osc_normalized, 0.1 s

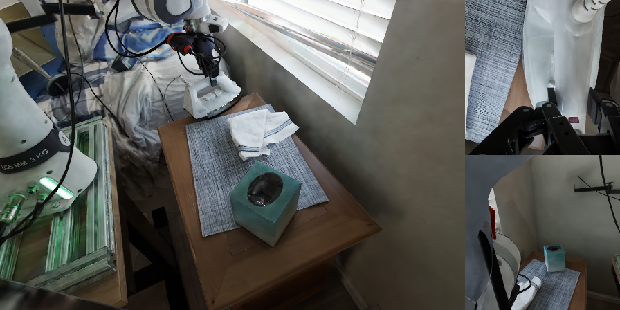R 463 265 111, -1 -4 -100, -16 99 -4, 35. Camera 276 -500 552, 18 66 -73, 91 -40 -13

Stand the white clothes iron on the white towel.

[0.008, -0.035, 0.108, 0.000, 0.000, 0.000, 1.00]
